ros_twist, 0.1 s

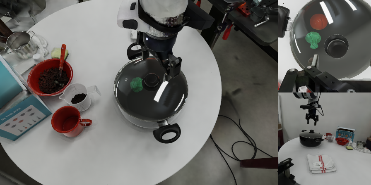R 626 197 210, 0 1 -100, -9 100 1, 89. Camera 827 430 661, -24 -38 -89, -85 53 0

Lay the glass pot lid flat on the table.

twist: {linear: {x: 0.002, y: -0.003, z: 0.001}, angular: {x: 0.00, y: 0.00, z: 0.00}}
gripper: {position: 0.089}
